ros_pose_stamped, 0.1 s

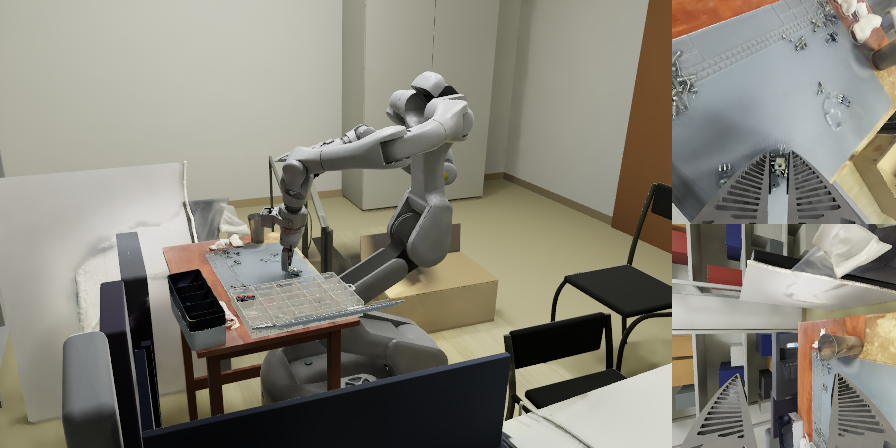R 431 -244 241, 93 1 -38, -38 -3 -93, 119. L 509 56 31, 1 -36 -93, -54 -79 30, 22. Camera 949 1755 809, -32 -88 -34, -94 34 0
right_pose: {position: {x: 0.4308, y: -0.2436, z: 0.2413}, orientation: {x: -0.597, y: 0.576, z: -0.397, w: 0.393}}
right_gripper: {position: 0.1191}
left_pose: {position: {x: 0.5087, y: 0.0559, z: 0.0314}, orientation: {x: 0.944, y: -0.276, z: 0.055, w: 0.174}}
left_gripper: {position: 0.0219}

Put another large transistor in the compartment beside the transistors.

left_pose: {position: {x: 0.5072, y: 0.0530, z: 0.0206}, orientation: {x: 0.944, y: -0.277, z: 0.053, w: 0.174}}
